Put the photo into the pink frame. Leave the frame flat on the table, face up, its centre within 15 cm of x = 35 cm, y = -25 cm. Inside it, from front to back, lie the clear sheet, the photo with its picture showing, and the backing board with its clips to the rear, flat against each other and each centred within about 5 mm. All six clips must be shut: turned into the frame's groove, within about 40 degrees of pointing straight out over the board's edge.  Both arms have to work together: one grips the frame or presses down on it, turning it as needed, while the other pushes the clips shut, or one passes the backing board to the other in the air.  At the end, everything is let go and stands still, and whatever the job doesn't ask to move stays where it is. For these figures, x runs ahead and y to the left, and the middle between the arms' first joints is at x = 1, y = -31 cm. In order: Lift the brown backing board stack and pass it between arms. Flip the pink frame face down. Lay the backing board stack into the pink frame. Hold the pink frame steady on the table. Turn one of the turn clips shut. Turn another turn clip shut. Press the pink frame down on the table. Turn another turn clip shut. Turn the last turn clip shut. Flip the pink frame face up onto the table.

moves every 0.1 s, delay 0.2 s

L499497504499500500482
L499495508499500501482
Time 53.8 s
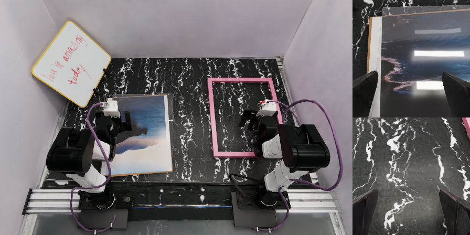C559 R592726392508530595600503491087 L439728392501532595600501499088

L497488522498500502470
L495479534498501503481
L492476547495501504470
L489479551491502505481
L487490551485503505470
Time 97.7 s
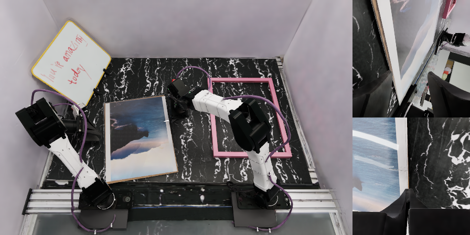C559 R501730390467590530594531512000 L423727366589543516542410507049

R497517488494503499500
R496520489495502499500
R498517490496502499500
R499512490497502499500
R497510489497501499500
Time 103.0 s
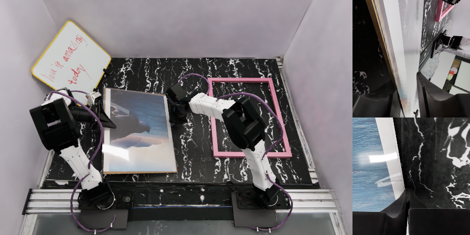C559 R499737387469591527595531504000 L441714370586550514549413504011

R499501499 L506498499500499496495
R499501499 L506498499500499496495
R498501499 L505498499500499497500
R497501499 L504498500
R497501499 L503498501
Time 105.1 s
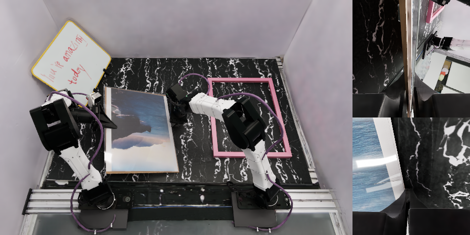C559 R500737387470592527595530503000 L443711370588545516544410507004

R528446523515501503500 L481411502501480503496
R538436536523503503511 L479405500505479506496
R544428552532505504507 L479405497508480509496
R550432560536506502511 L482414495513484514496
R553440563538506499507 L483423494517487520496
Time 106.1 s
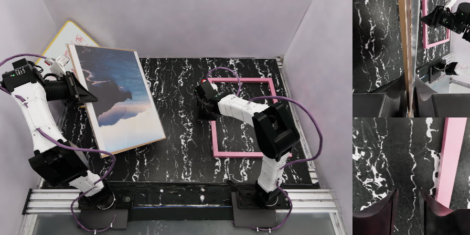C559 R540731391495588547600505502031 L435659369560558555573433491004

R521482539519504497500 L484468500528507542496
R500500500500500500500 L500500500500500500496
R500500500 L500500500500500500496
R497500498 L497503505497498496496
L495497507
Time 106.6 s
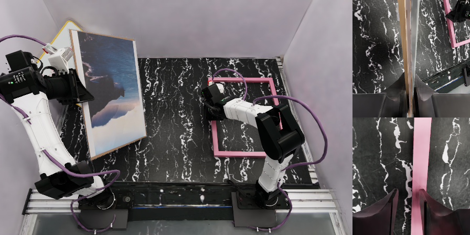C559 R545731394498584554600501502030 L438654364551563558585452478004

L492493510506498502496
L491492511506498503496
L490492511507498503496
L490492511507498503496
L490493511507498503496
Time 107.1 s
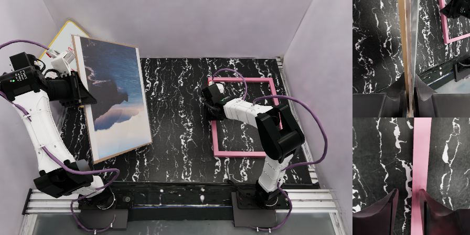C559 R545731394498584554600501502030 L438655363552565556584450479004

L491493510506499503496
L493494509505499502496
R498499501 L495495506504499501496
R498499501 L498499503
R498499502
R499499502
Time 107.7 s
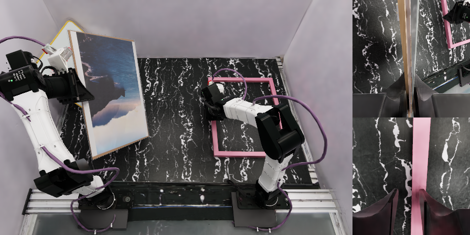C559 R545731394499585553600501502031 L436653366549563560586454478004

R499499502 L502501499
R498499501 L502501499
R498490501 L501499499501501501496
R498481501 L500497499502502503496
R499477503504500501500 L497492500507503510496
R499474508508500501500 L495487501512505516496
R499473516512501502500 L491483502518506524496
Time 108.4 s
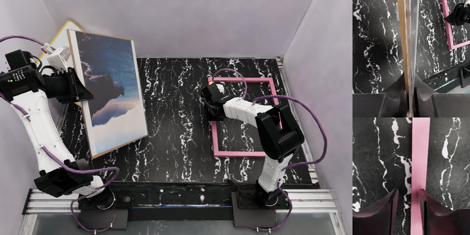C559 R545732391499587549600500502031 L436653366549563561586454477004

R501472522515502502500 L489480503522508531496
R503473529517503503500 L487482502523509537496
R504474535519503503500 L486484502523509539496
R505476540520503502500 L484490503520510541496
R507479544521503502500 L482496505517510542496
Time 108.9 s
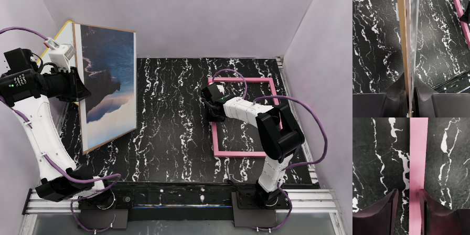C559 R546732391500588548600500501031 L435648367541560568590482461004

R505479540519502501500 L482502506513511543496
R503480534518501501500 L481505506511511544496
R501479529516501500500 L481505506509512545496
R500477527516501500500 L481503504508513545496
R500476527515501500500 L481500504507515544496
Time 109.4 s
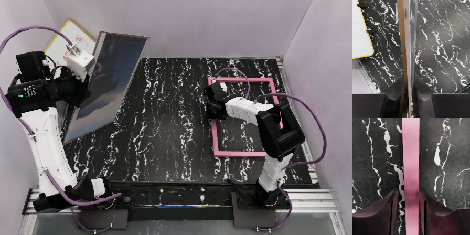C559 R547732395499585553600502499031 L435651366532565569579522443004

R500476527515501500500 L480499504506516544496
R499477525514500501500 L480499503505517543496
R498479522513500502500 L480500501504518542496
R496481518510500502500 L480501500503520541496
R495484512508500503500 L480501500502521541496
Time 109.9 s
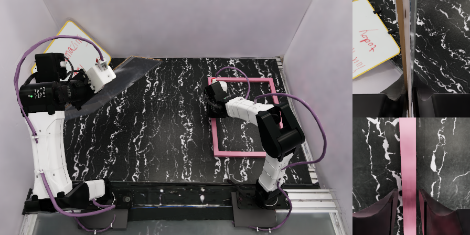C559 R548731399501582558600499499031 L435652367523572565546551427004

R496488507505500502500 L481500500503521539496
R497493504503500502500 L483499500503520536496
R498498500 L483498500503515530496
R499502498 L483495499504510525496
R499503497 L484493499504505520496
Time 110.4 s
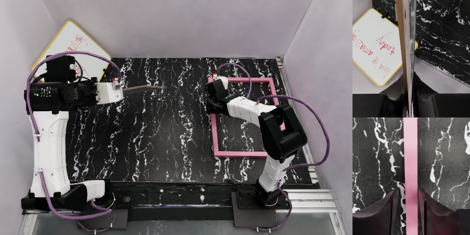C559 R548726403500576564600502498031 L434655367518578560507559420004

R499503497 L484493498504501516496
R499503497 L485493499504499513496
R500503498 L485493499504498512496
R500503498 L485493499504497511496
R500503498 L486493499503496510496
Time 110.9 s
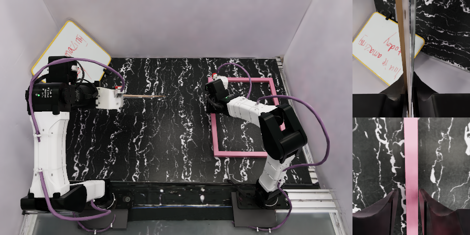C559 R548726403500576564600502498031 L434655367516579559496560420004

R500503498 L487495500503496509496
R500503498 L489496502502496507496
R500503498 L491498503501497505496
R500503498 L494497503501497502496
R500503498 L497498503
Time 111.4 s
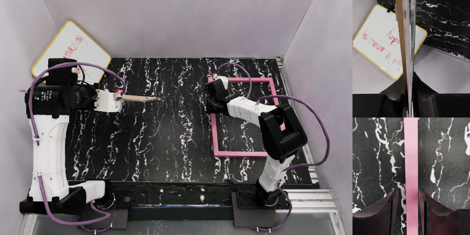C559 R548726403500576564600502498031 L431654366509579561492561421004

R500502498 L499498503
R500502498 L500498503
R500502498 L500499503
R500502499 L501499502
hold
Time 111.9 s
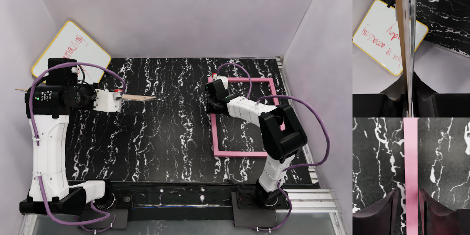C559 R548726402500577564600501498031 L430653367507578562492562422004

hold
hold
hold
hold
hold
hold
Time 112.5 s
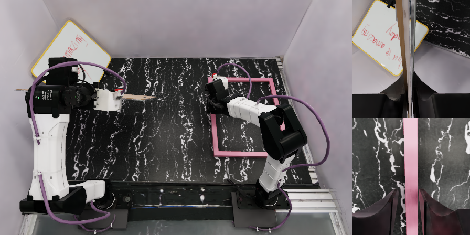C559 R548726402500577564600501498031 L430653367507579561492562422004

hold
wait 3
R500508500
R500514499
R500517500
R499513502
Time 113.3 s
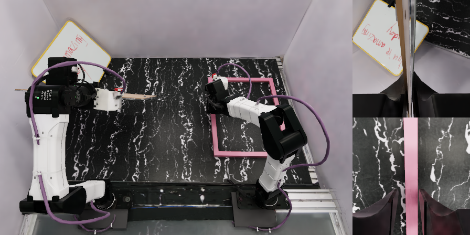C559 R548728401500578563600501499031 L430653367507578562493562422004

R498508506
R496505507503500502500
R496506507503499502500
R497508506
R498509505
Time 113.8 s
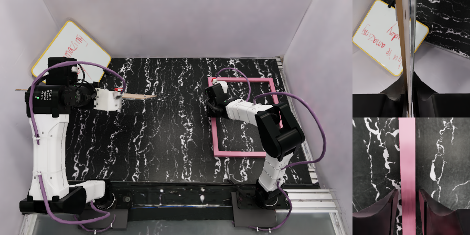C559 R548733401500579562600500499031 L431653367507578562493562422004

R498507505
R498503506
R498500506503500501500
R497498507503500501500
R498498506
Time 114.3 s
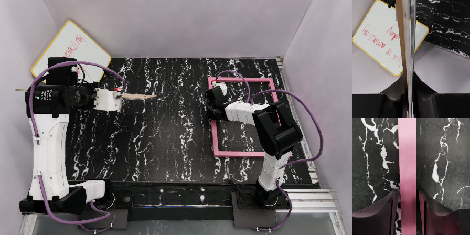C559 R548736400500579562600501499031 L431653367507578562493562422004

R498499506
R498499505
R499499505
R499499504
R500499502
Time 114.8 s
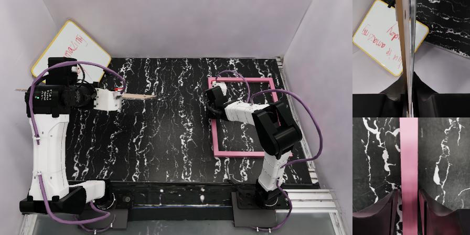C559 R548736401499578563600502499031 L431653367507578562493562422004

hold
hold
hold
hold
R501500500500500499469
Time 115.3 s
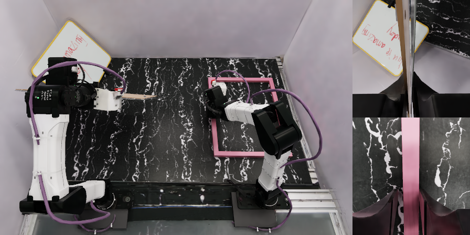C559 R547736402499577564600502499031 L431653367507578562493562422004

R501500500500500499469
R500494500500500501480
R500489499500500502480
R498474498500499505481
R497459497500498509490
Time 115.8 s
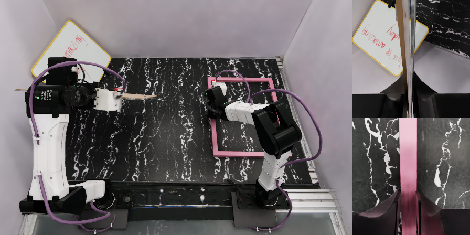C559 R548735402499577563600502499020 L431653367507578562493562422004

R494439495500497514490
R490423495500497518490
R485414495501496521490
R482411495502495522490
R481413491502494523490
R480416488500493524490
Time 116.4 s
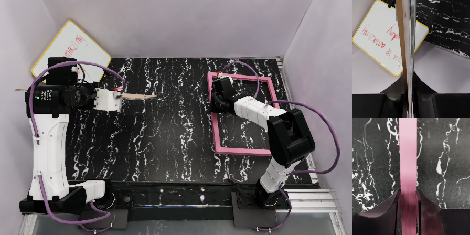C559 R546716400483577562598520502020 L431653367507578562493562422004

R478419486500492525490
R476419485500492526490
R474420483500491527490
R473420481500491528490
R472421481500490529490
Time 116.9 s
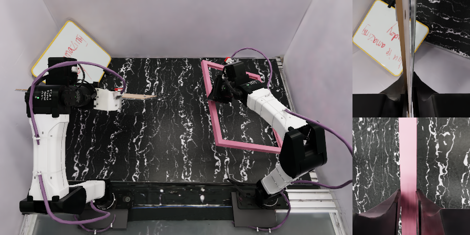C559 R539694396459571557589546506020 L431653367507578562493562422004

R472422480500490529490
R470424479500490529490
R469425478500489530490
R469427477500489530490
R468428476500488531490
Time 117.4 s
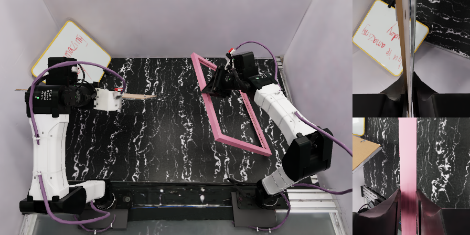C559 R531678392437560549572569508020 L431653367507578562493562422004

R467431476499488531490
R466434474498487531490
R467439473498487530490
R468444471497487529490
R468451470498486526490
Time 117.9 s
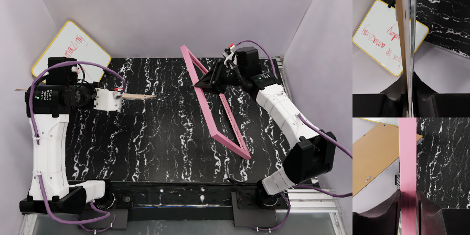C559 R523664388420542542549587507020 L431653367507578562493562422004

R470455470498486525490
R473458471498487523490
R476462472498488522490
R478464472497488520490
R479466472497488519490
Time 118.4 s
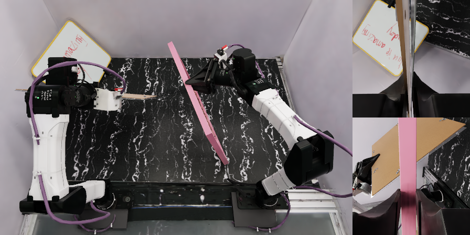C559 R514658384409524534527596504020 L431653367507578562493562422004

R485468475499489515490
R486471477499490514490
R488473479500491512490
R488476480501492512490
R490478482502492510490
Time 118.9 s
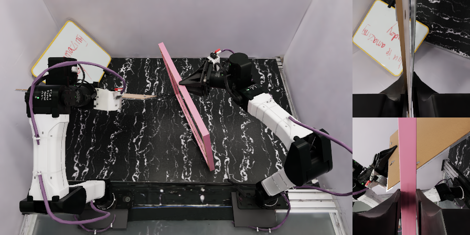C559 R508654380405513527513599499020 L431653367507578562493562422004

R491479484502493510490
R491479485502493509490
R490481485502493509490
R490483485502493508490
R492484486502494508490
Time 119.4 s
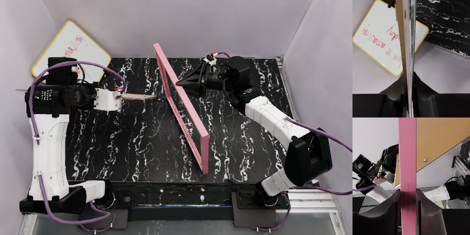C559 R506652378403506524506600497020 L431653367507578562493562422004

R494484488503494507490
R496484489504495506490
R497484489504495505490
R497485489504496504490
R497486489504495504490
